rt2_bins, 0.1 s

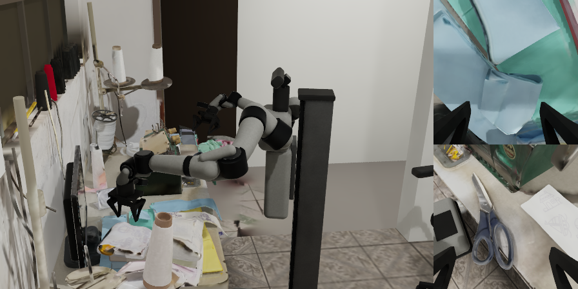R 405 -429 125, 33 69 -65, 90 -43 0, 89. L 523 333 66, 2 -5 -100, -97 26 -3, 67. Base. Camera 20 1675 834, 14 -93 -34, -99 -15 0

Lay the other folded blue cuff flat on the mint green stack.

0 128 128 128 128 128 128 3 130 135 127 131 128 119 62 128 128 128
